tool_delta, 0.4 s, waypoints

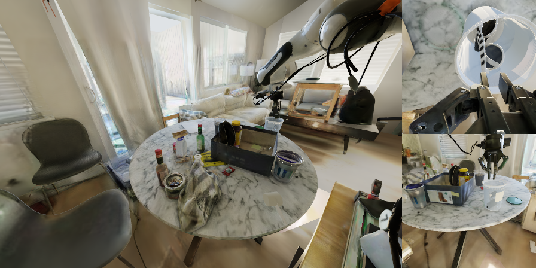R 497 289 803, 20 97 -11, 63 -5 77, 21. Camera 454, -1 45 89, 100 3 0

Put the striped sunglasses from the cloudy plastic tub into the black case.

R502493554505517492499
